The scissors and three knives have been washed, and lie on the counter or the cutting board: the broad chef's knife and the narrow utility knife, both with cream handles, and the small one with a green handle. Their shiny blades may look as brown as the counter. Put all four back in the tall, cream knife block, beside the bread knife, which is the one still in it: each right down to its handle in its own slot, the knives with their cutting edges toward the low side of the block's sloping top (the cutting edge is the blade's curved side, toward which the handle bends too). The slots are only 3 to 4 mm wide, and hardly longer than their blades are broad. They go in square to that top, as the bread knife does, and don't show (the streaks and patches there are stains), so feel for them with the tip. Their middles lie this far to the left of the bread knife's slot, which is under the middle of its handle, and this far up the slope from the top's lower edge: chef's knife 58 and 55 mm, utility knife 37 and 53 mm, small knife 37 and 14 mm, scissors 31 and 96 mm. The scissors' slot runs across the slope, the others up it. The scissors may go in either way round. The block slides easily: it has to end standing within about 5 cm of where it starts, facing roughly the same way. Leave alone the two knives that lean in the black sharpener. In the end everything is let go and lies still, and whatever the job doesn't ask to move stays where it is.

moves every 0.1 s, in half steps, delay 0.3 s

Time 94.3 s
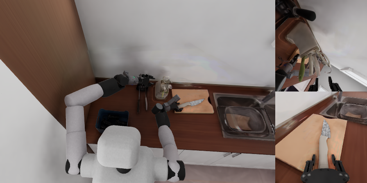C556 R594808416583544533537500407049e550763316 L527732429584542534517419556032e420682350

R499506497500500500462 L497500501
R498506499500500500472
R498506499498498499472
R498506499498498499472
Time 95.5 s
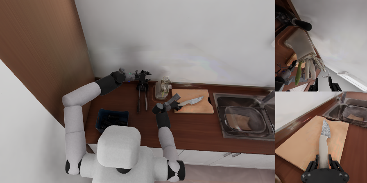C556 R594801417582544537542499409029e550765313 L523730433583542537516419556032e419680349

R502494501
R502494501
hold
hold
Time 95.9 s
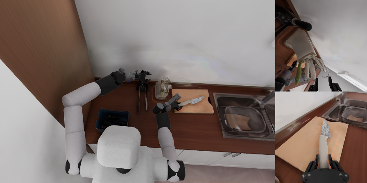C556 R594802417582544537542499409029e549766312 L523730433583542537516419556032e419680349

hold
hold
hold
R530488501502500486490
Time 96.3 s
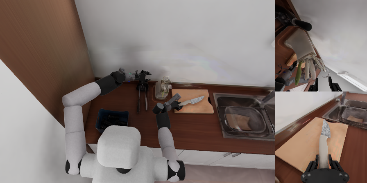C556 R594801417582544537542499409029e550766312 L523730433583542537516419556032e419680349

R563478503504500473490
R594454507506500454490
R609426514510500443490e525484516
R595404523511494439490e525482518
R579398524511492443490
R558382532514488442490
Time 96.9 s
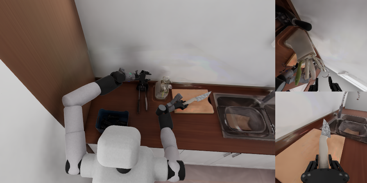C556 R609791419590515540542491410029e554764314 L523730433583542537516419556032e419680349

R542372538515484441490
R518370542512480442490
R505368540511480445490
R487368541510480447490e521466526
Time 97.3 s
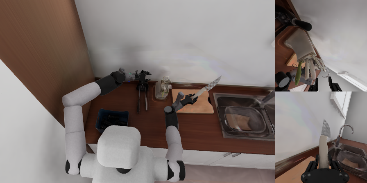C556 R620769426584474548545483412029e560759318 L523730433583542537516419556032e419680349

R477368540510478447490e517460530
R468380536510478451490
R460378534509478449490
R446380534507476448490
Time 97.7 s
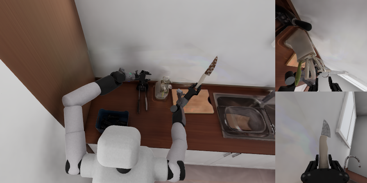C556 R616743434558442557550470419029e565751323 L523730433583542537516419556032e419680349

R441380532505476447490
R434384526503478446490
R429386524503478446490
R422392520502478441490
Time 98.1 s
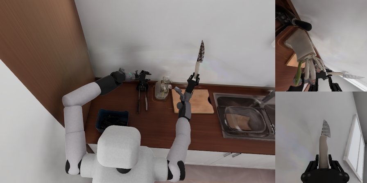C556 R603721442521425563551454427029e569742329 L523730433583542537516419556032e419680349

R419392517501480438490
R420396511499482433490
R416400509498484426490
R428410503498490421490
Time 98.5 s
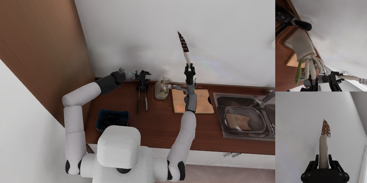C556 R585702447478426563539434436029e573729333 L523730433583542537516419556032e419680349

R441416498499494422490
R464434492500500420490
R478442490502504421490
R502456486506508421490
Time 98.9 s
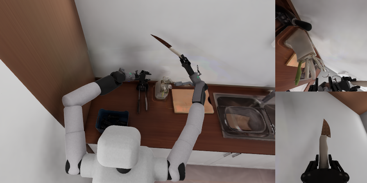C556 R568688449437454562502419442029e577713335 L523730433583542537516419556032e419680349

R513466482511510421490
R520480476514508420490
R522490468517504422490
R508496464521496424490
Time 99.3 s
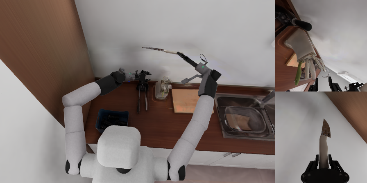C556 R565684447424495565455432442029e581697333 L523730433583542537516419556032e419680349

R495504460523488424490e537468455
R471508453524480427490
R452506448526474431490
R435516440526468431490
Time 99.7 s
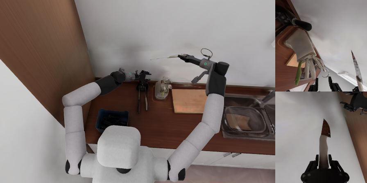C556 R567687441431530565428476435029e588687325 L523730433583542537516419556032e419680349

R424524435524464432490
R418532430519462432490
R415538427517462433490
R424546422515462432490
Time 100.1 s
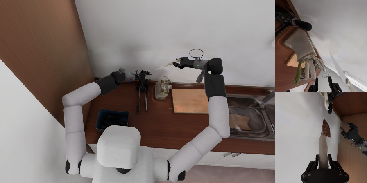C556 R555692431439553558444522420029e594683317 L523730433583542537516419556032e419680349

R433554417514462429490e499452464
R454552425510468438490e495448464
R475544437507476444490
R490536469506486465490
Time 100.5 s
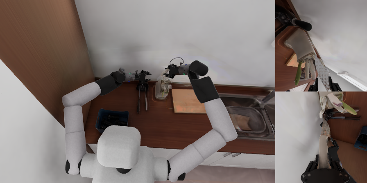C556 R540703416457575550485549414029e595677311 L523730433583542537516419556032e419680349

R493534492502494486490
R502520505e494486495
R502508501e494484495
R504494500
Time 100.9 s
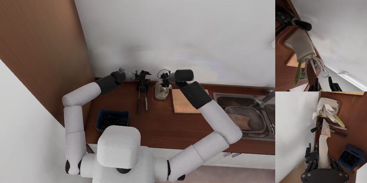C556 R536711409472582550509554416029e594671307 L523730433583542537516419556032e419680349

R502494501
hold
hold
hold
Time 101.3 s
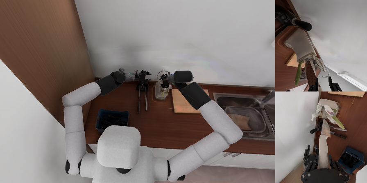C556 R536713409473583549509553416029e594670307 L523730433583542537516419556032e419680349

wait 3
R504502500500498500490
R508506502498494499490
R511508501
R510510502e491478491
R505512503e487470490
R506504505
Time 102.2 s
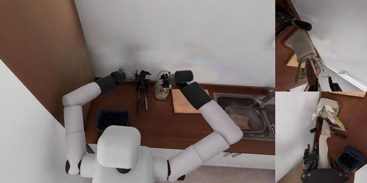C556 R537713409471582549511553416029e593669306 L523730433583542537516419556032e419680349

R500500500
R500500500
hold
hold
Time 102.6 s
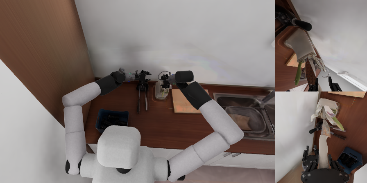C556 R538714409471583548511553416029e592666305 L523730433583542537516419556032e419680349

R501502498
R502506496
R504510497
R505512498e497492492
R506512496e498490490
R510510494
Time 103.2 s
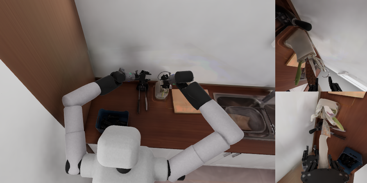C556 R537715409471583548511553416029e592666305 L523730433583542537516419556032e419680349

R509508491
R509508491
R509510491
R506510492
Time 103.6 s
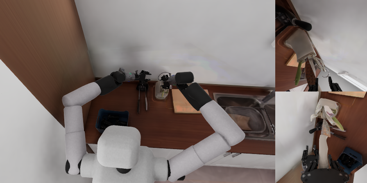C556 R538715408471582549511554416029e592665303 L523730433583542537516419556032e419680349

R505512494
R507512494
R507510494
R504510495
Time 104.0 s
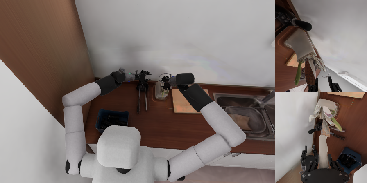C556 R538716407471582549511554416029e593666302 L523730433583542537516419556032e419680349

R504508495
R504508495
R500500500500500500490
hold
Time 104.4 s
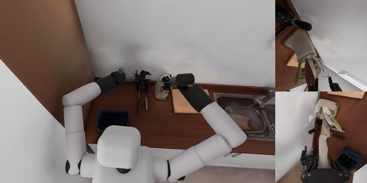C556 R539716406471582549511554416028e594666302 L523730433583542537516419556032e419680349

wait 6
R501502498
R504502495
R504502495
R505504494
R505504494
R505502494
R504500497
R504502497
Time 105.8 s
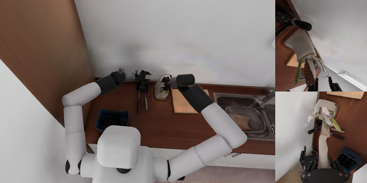C556 R539717405471583548511553416028e594667301 L523730433583542537516419556032e419680349

R504504500
R504504502
R504502502
R501504503
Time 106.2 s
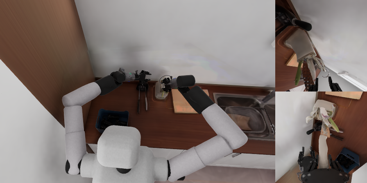C556 R540718405471583548511553416028e595667301 L523730433583542537516419556032e419680349

R500504504
R500506504
R500500500
R500500500
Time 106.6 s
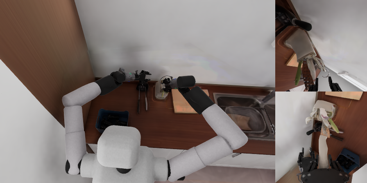C556 R541719405471583548511553416028e595668300 L523730433583542537516419556032e419680349

hold
hold
hold
hold
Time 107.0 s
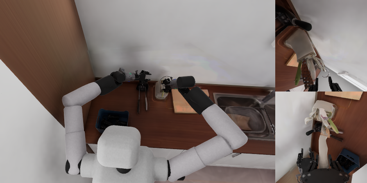C556 R541720405471582549511553416028e595668301 L523730433583542537516419556032e419680349

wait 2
R503496504499498502490
R507496508498498504490
R509496509497500505490
R507498508497498505490
R507498508499498506490
R508498506
R508498506499498506490
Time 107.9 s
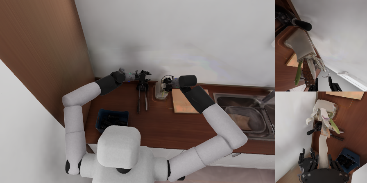C556 R542719407468582548511553416028e596668301 L523730433583542537516419556032e419680349

R509496509497496505490
R509498509497498505490
R507498508500498504490
R507500508499498506490
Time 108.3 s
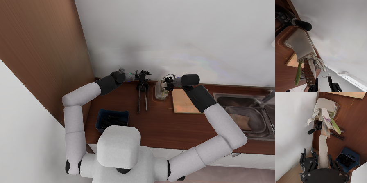C556 R544718408464581547511553416028e596670301 L523730433583542537516419556032e419680349

R507498508497498505490
R505504509
R502508510
R498510508
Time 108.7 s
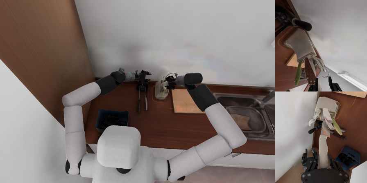C556 R545718410461580546511553416028e596670302 L523730433583542537516419556032e419680349

R500508509
R500510509
R498510508
R498510508
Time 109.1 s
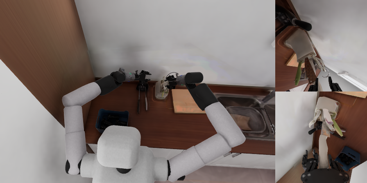C556 R546719411461580545511553416028e596671304 L523730433583542537516419556032e419680349

R499512511
R500510509
R500508504
hold
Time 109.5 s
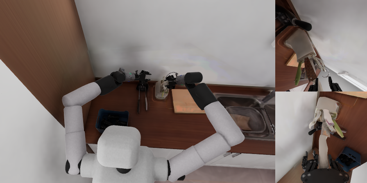C556 R546721413461580546511553416028e595671305 L523730433583542537516419556032e419680349

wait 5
R499514511502502501508
R499530521
R501544525
R503550526
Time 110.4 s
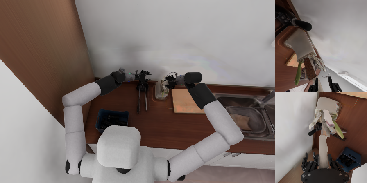C556 R546722414461579546510554416028e595672307 L523730433583542537516419556032e419680349

R503552526
R504554524
R503548521
R503542517
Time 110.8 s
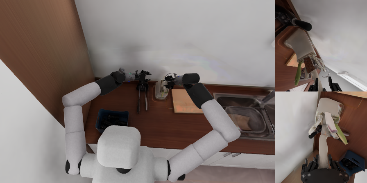C556 R546731420460579547509554416029e593673310 L523730433583542537516419556032e419680349

R502534514
R502520510
R503516508
R501516507
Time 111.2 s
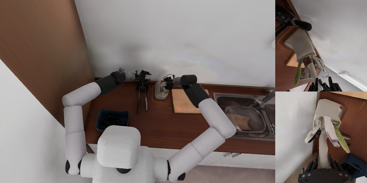C556 R546738424461579547509554416029e592676314 L523730433583542537516419556032e419680349

R501518507
R502516505
R502514505
R502514505
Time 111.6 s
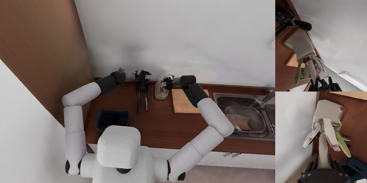C556 R546741425461579546509554416029e591677316 L523730433583542537516419556032e419680349

R502514505
R501510503
R502506501
R500502500
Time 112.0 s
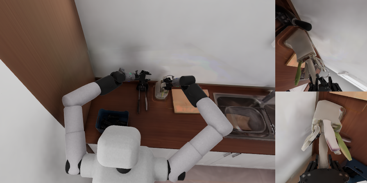C556 R547744426461579546509554416029e591677317 L523730433583542537516419556032e419680349

hold
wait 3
R500502500500500500514
R500500500500500500511
R500500500500500500508
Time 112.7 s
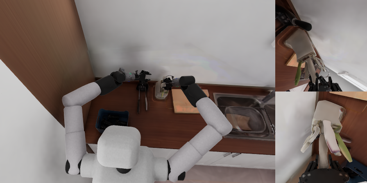C556 R547744427461579546510554416029e590678318 L523730433583542537516419556032e419680349

hold
hold
hold
R503490493
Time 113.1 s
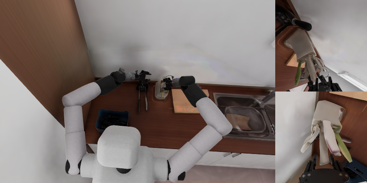C556 R547744427461579546510554416039e591678318 L523730433583542537516419556032e419680349

R508480488
R513454473
R516434461
R515436465
R510450474
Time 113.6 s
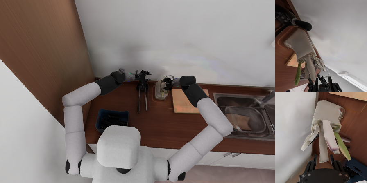C556 R548741424461580546510553416039e592677315 L523730433583542537516419556032e419680349

R505474485
R503490495
hold
hold
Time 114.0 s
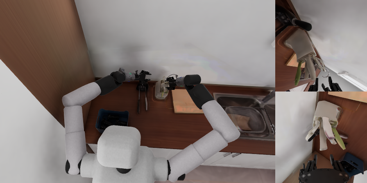C556 R550731419461579547510554416039e595675310 L523730433583542537516419556032e419680349

hold
hold
hold
hold
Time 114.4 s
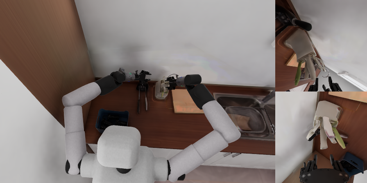C556 R550731418461579547510554416039e595674309 L523730433583542537516419556032e419680349

hold
hold
hold
hold
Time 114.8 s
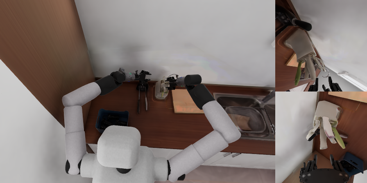C556 R550731418461579546510554416039e595674309 L523730433583542537516419556032e419680349

hold
hold
hold
